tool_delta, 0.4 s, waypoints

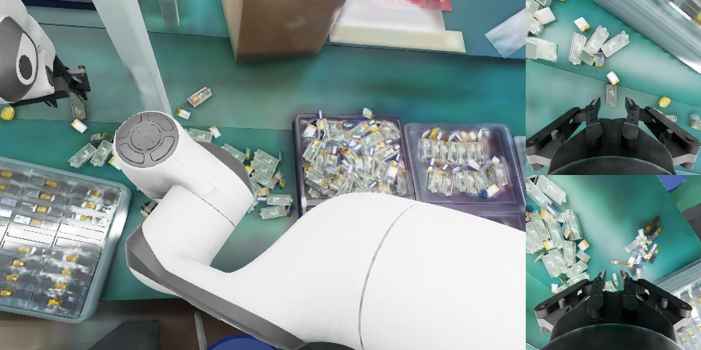R -80 662 116, -1 100 -1, -68 -2 -73, 29. L -329 675 324, -2 100 -1, -95 -2 -30, 50. Camera 720, 15 96 24, 99 -15 0

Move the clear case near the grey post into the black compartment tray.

R482498518502500501499 L493497506503501501500
